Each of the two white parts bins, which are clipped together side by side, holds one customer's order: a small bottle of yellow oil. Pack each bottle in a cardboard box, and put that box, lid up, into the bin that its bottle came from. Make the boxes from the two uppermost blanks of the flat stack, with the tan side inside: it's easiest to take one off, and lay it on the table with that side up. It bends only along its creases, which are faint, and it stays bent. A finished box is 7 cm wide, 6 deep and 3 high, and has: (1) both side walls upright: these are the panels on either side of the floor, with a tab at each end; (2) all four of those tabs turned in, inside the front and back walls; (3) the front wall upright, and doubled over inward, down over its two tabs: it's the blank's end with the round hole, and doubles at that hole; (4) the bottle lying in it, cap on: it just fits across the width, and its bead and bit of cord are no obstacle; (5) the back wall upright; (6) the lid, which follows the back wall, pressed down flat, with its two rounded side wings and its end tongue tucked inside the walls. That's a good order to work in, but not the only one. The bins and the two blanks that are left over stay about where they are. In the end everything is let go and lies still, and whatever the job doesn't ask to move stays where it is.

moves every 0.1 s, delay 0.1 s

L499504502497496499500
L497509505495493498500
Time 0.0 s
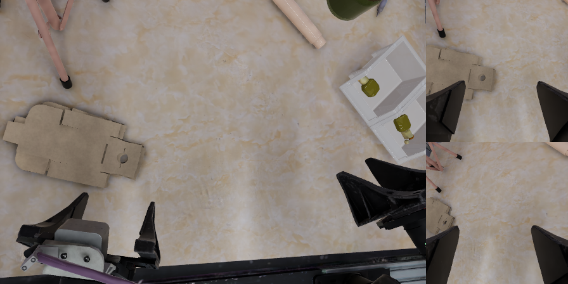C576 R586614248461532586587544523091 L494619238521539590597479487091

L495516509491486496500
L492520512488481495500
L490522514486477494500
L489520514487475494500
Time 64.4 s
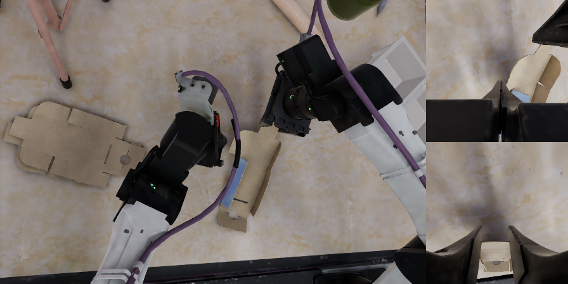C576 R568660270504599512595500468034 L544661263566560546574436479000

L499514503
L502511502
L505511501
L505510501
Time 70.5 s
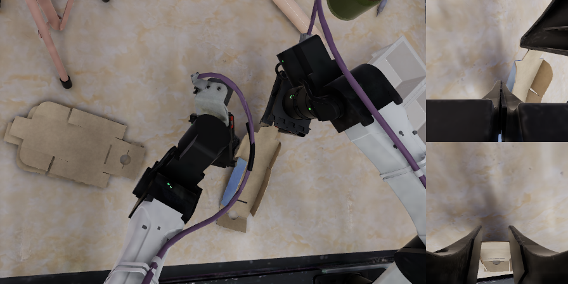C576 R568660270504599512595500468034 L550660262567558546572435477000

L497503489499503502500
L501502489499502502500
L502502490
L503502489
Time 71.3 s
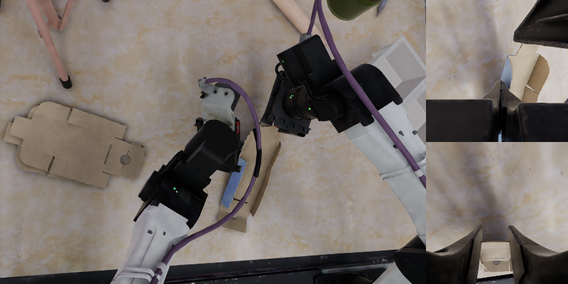C576 R568660270504599512595500468034 L553660260567559545573436476000

L500501496
L499501497
L498501497
L498501497
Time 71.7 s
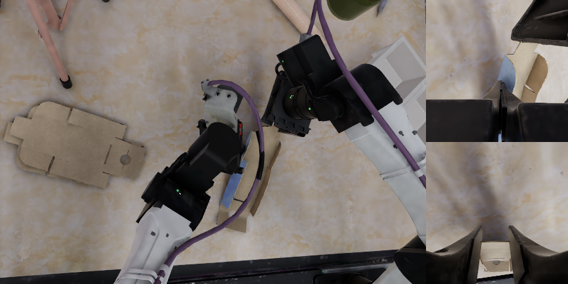C576 R568660270504599512595500468034 L554661259567559545573436476000

L498501497
L498501497
L498501497
L498500498
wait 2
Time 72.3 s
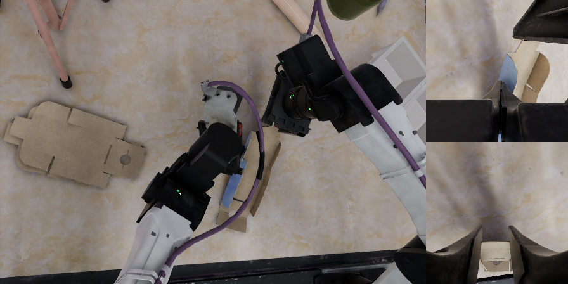C576 R568660270504599512595500468034 L553661259566560544573436477000

L499498500
L499498500
L500498500
L500498500
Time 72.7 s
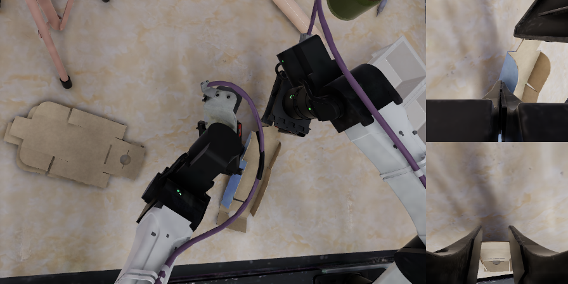C576 R568660270504599512595500468034 L553661258566561544574436477000

hold
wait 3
L494500499
L489499498
L478498496500498500500
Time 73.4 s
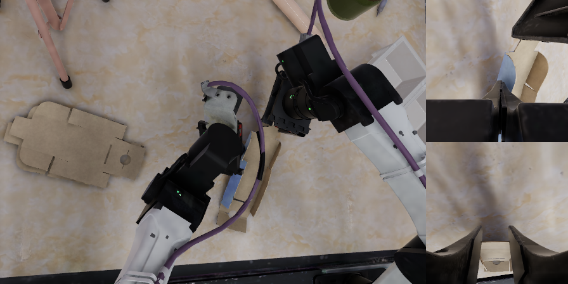C576 R568660270504599512595500468034 L553660258567560544573436477000

L470499494
L473499487503497506500
L483497480506498511500
L492496470510498517500
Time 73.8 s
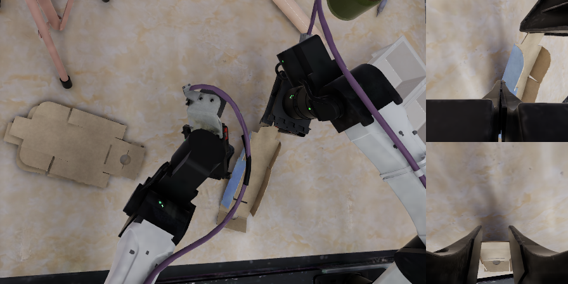C576 R568660270504599512595500468034 L546657257564560548575437479000

L495497465512498522500
L494503467513496525500
L492508472513494528500
L496516477513493530500
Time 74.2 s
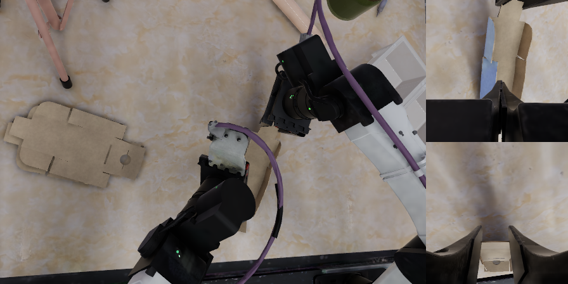C576 R568660270504599512595500468034 L550651245557561555582450470000

L501520480513493532500
L499514493510493524500
L503511499511493522500
L501510501510493520500
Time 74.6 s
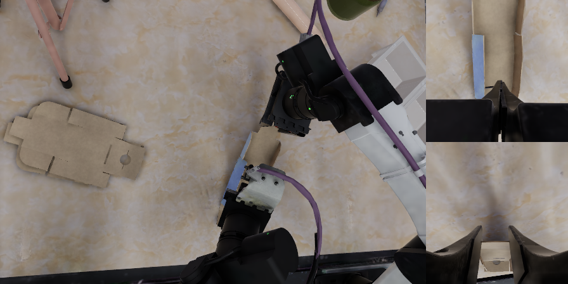C576 R568660270504599512595500468034 L554654235543566562590473466000

L505510498510494520500
L504509497507496516500
L500510501507495514500
L498511504506494513500
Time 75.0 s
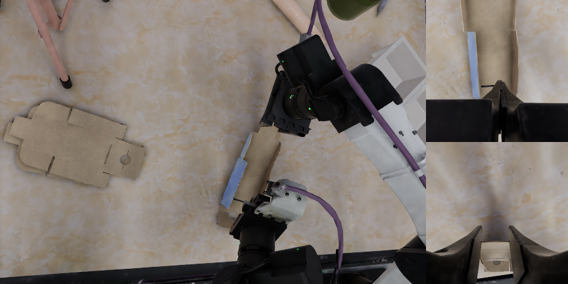C576 R568660270504599512595500468034 L557655232533566567593489465000

L500510504505494511500
L501511504504496508500
L498512507503496506500
L497513510502496505500
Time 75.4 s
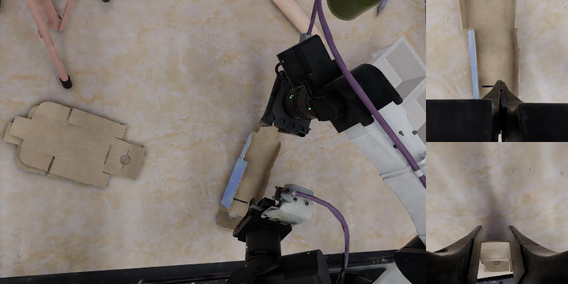C576 R568660270504599512595500468034 L558657232527566570594497467000

L498515510502496504500
L499515510502497504500
L500511509502497503500
L498509508502497503500
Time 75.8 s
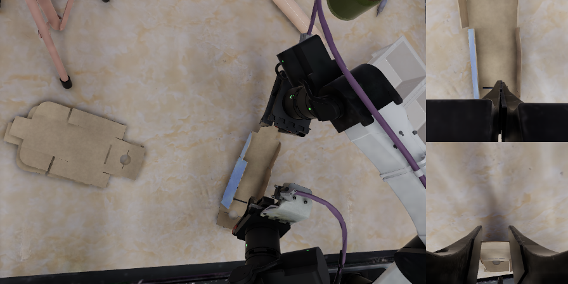C576 R568660270504599512595500468034 L558659232525566571595498467000

L497508508502497503500
L497508508502497503500
L497508508502497503500
L497508508502497503500
L497507507501498503500
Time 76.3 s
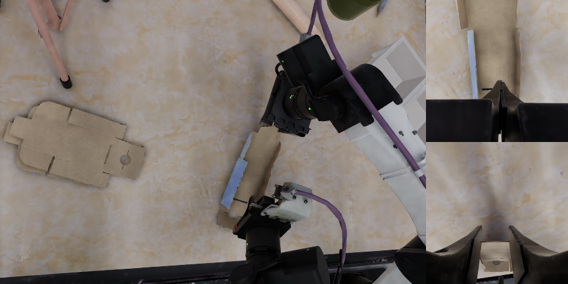C576 R568660270504599512595500468034 L558660233525566571595499468000

L498504505
L499499503
L501498502
L502498501
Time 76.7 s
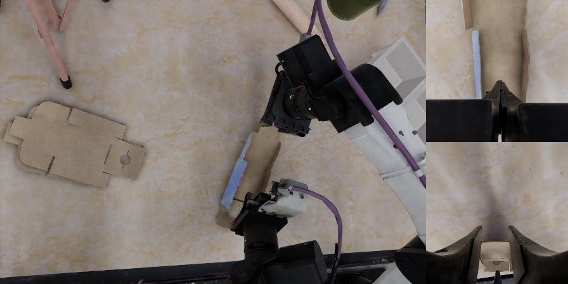C576 R568660270504599512595500468034 L557662234522566572595501470000

L502498500
L502498500
L502498500
hold
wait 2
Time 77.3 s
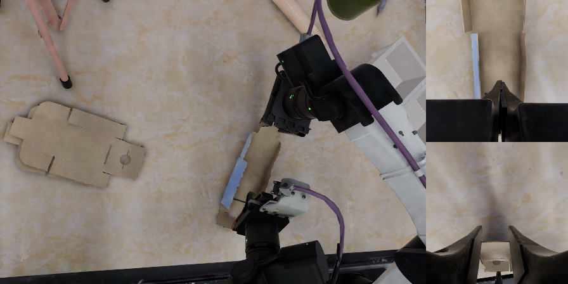C576 R568660270504599512595500468034 L558661234522565572595501470000

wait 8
L499505501
L498509503
L497514506
L496517508
L497515505
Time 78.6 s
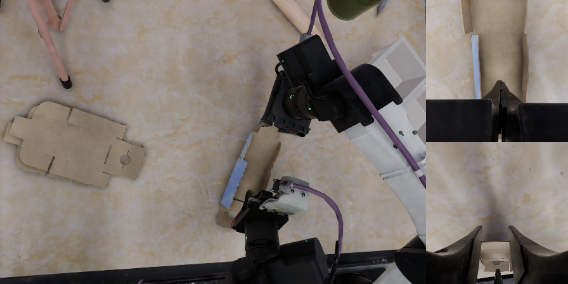C576 R568660270504599512595500468034 L558662236522565573595502470000

L492514502
L489512500
L488511500
L488507500
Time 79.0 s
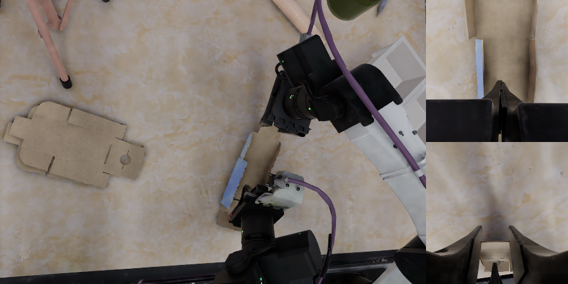C576 R568660270504599512595500468034 L556665238521565573596502471000

L490503500
L492501498499502498500
L491499499500502497500
L490497499500502497500
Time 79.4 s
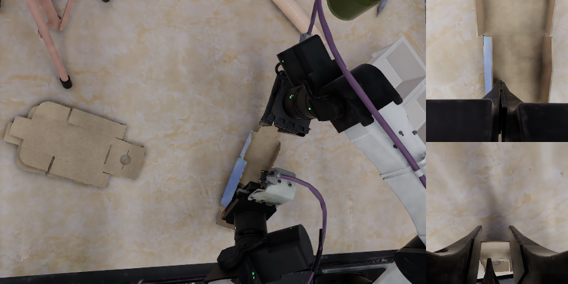C576 R568660270504599512595500468034 L554667239520566572595503471000

L491497499500501497500
L493498499
L496498498
L496499497
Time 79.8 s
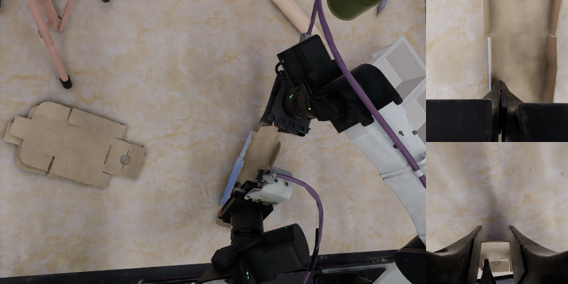C576 R568660270504599512595500468034 L552667239521565573595503470000

L496499497
L496499497
L496499497
L498498498
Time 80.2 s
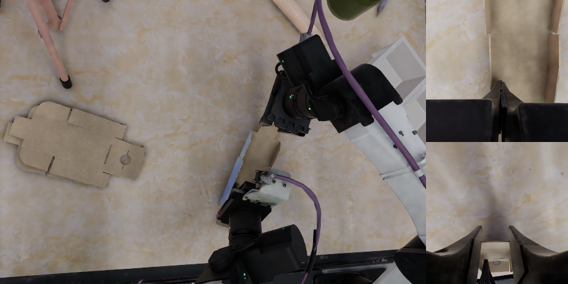C576 R568660270504599512595500468034 L552667239522565572595502470000

hold
hold
hold
hold
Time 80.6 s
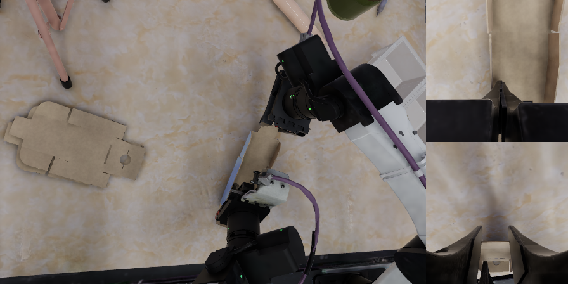C576 R568660270504599512595500468034 L551666238522565572595501470000

L505499498
L509497495
L510488490
L511479486
L509468482
L505459481501497499500
L493466476501496499500
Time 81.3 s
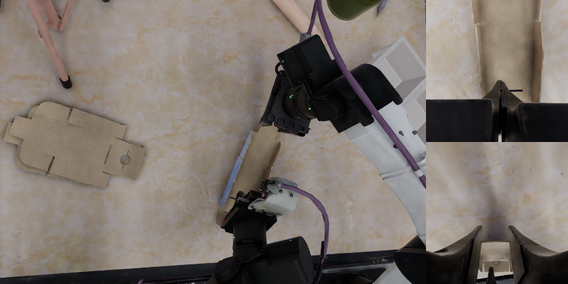C576 R568660270504599512595500468034 L554662234524567571594501466000

L484477471501496500500
L476491475500496499514
L471502482499495499508
L461511495498495493524
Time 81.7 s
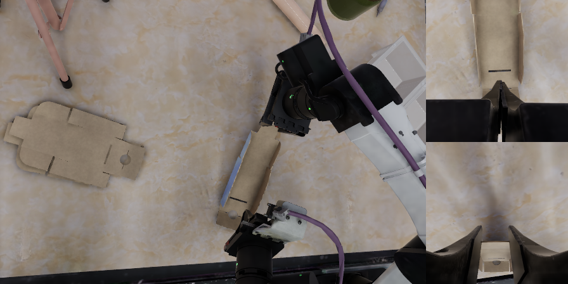C576 R568660270504599512595500468034 L551654225528565571594496465011

L458513504496495486514
L470509507497496486513
R500504501506500498490 L480502509497498482518
R501508501513500495490 L487501508497501479517
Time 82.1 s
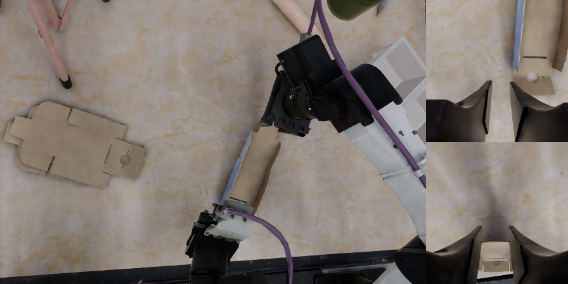C576 R568660270504599512595500468034 L537658226529564571595487472027

R501511502520500493490 L483507505496502482520
R497504507528500494490 L485504506497502484509
R493496517534500496490 L502498502499504489506
R493494522537501496490 L508499499499505493500
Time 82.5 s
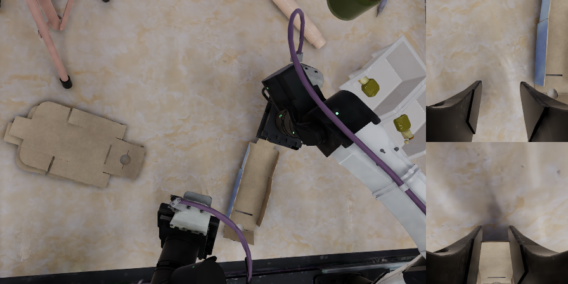C576 R570668265513597521595493471034 L529660228538561570592471476050

R494496525538502496490 L509499498499505497500
R495499524537503495490 L506500499500503498500
R496499523537503495490 L504501500
R495496524538503496490 L503502500
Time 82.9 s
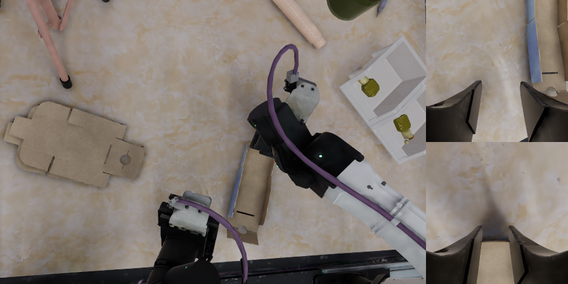C576 R570671265520586546596493472034 L530659228543559568590466473050

R496497522534503497490 L502501500
R498500520528503498490 L501502500
R499501517519503499490 L500503499
R499502512512502500490 L500503499
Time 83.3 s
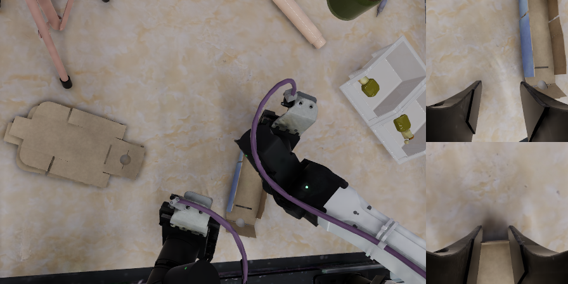C576 R569671268524569569596496471034 L531659228544558568589466472050

R500503508507502501490 L499503499
R500504505504501501490 L499502500
R502505504503501500490
R502505503503501500490
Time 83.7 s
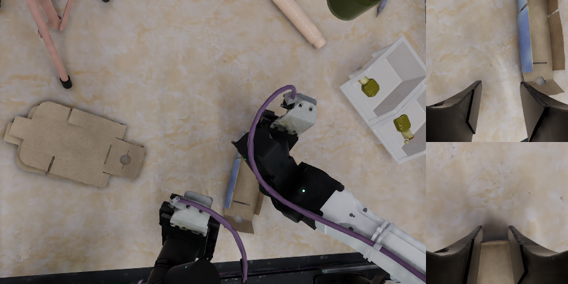C576 R568670270523565573596499471034 L531659228544559568590466472050

R502505502
R502505500500501500514
R502505499499500500507
R501498497494500501500
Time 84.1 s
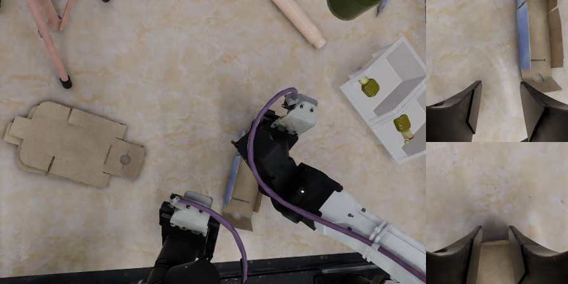C576 R569671271524562574595500470039 L531659228544559568590466472050

R499486497490500503500
R497472496484500506500
R495460496480500510500
R494463488477500511500
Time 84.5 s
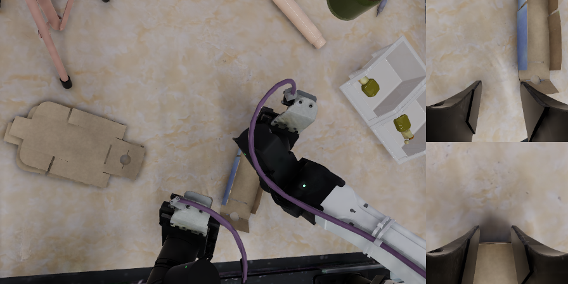C576 R569669271524569568595497470041 L531659228544559568590466472050

R495472477475500510500
R493483464472500510500
R491489457470500510500
R490493455469500511500 L505501498500500503505
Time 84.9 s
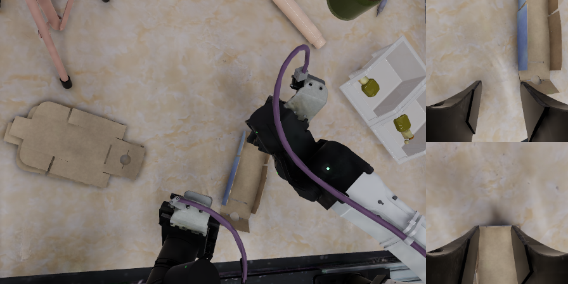C576 R566662268517583553595499470041 L531659228544559568590466472050

R490495454468501511500 L510501497501500505505
R489495454468501511500 L523502494503500510516
R488492455469502511500 L534497494506499513513
R491490465476502509500 L530490499507497509509
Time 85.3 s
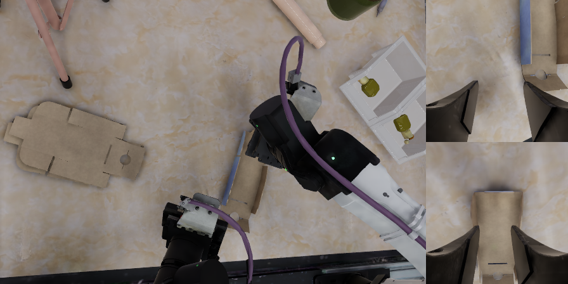C576 R563663257510595529596499470041 L534664225541563566591474469063

R493491471481502508500 L525489502507494509515
R495492476484502506500 L517491503507493508515
R494493480487502506500 L519492502507493509510
R494493483488502506500 L519494499506495508500
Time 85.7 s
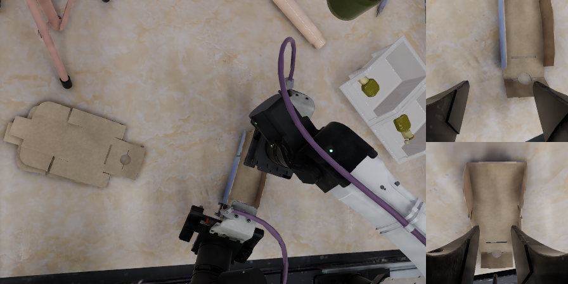C576 R562664250505599512595498470041 L543664224535564568593486466082

R495492487490502505500 L512493500505494507500
R496493489492502504500 L509491502505494505508
R496494491493502504500 L507491502504494504508
R496494492494502504500 L508491501504495504506
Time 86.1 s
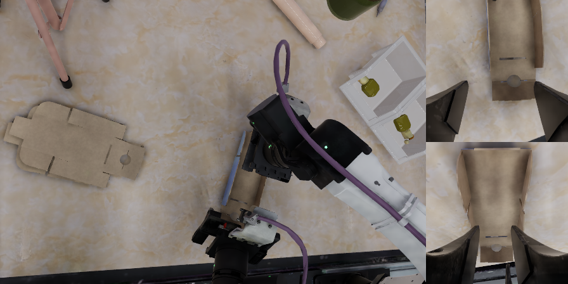C576 R561665247503600505595498470041 L548664223530564571594494466087

R497495492494502504500 L508492501504495504500
R497496492494502503500 L509492500504496504500
R498498492494502503500 L508492500504496504500
R499497492495502502500 L505491501504496502500
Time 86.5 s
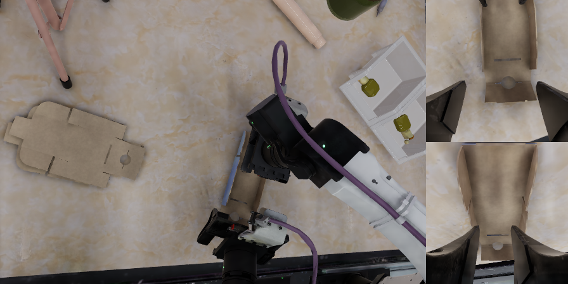C576 R560666246502600503595499470041 L551665222527565572594499466090

R499495493496502502500 L503491502503496501500
R499494494496502502500 L501491503503496500500
R500494494496502502500 L501490503503496500500
R500494494496502502500 L502490503503496500500
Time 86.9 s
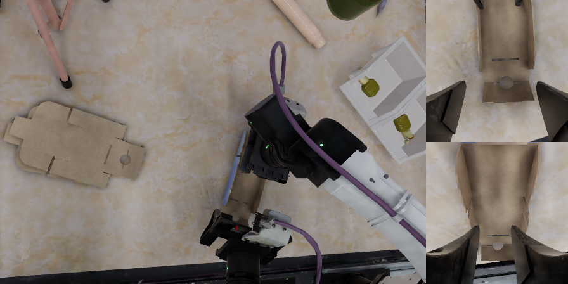C576 R560667246501600501595499470041 L551665222525565572594501466090

R500495495497502502500 L502490503503496499500
R501495496 L502492502502497499500
R501495497 L499496501
R501496498 L498498500
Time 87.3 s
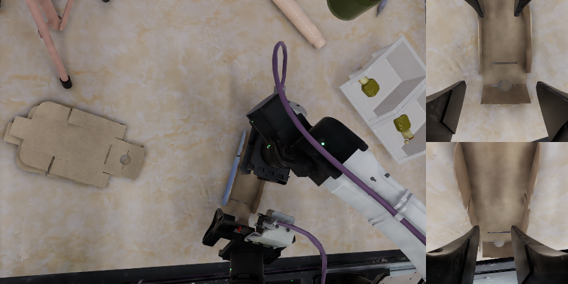C576 R560666245500600498595500468041 L552663223523563574595501469090

R501496499
R500496500
R500496501 L502498500
R500496501 L502499500
